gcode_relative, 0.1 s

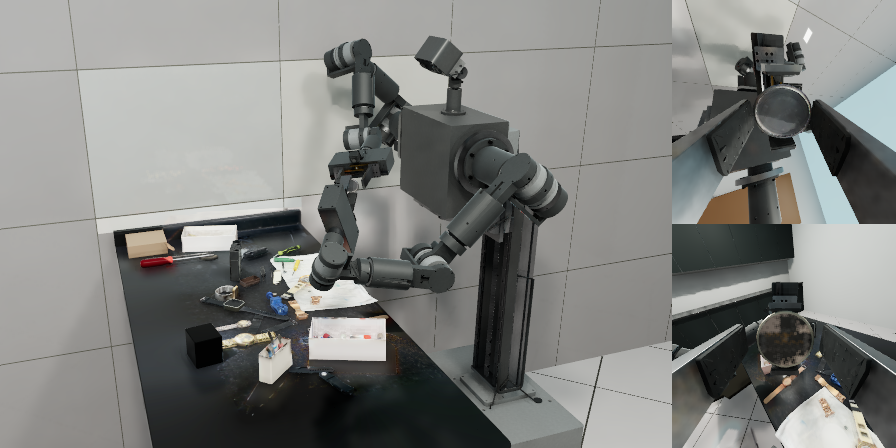R 342 113 307, 57 81 -17, 79 -59 -17, 62. L 354 130 299, -49 -77 40, 37 23 90, 47. Camera 946 1680 811, -32 -88 -34, -94 34 0

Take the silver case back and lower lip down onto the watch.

T1 G91 G1 X-0.3 Y0.4 Z-1.0 A0.0 B0.0 C0.0 S62.3
T2 G91 G1 X0.0 Y0.0 Z0.0 A0.0 B0.0 C0.0 S42.2
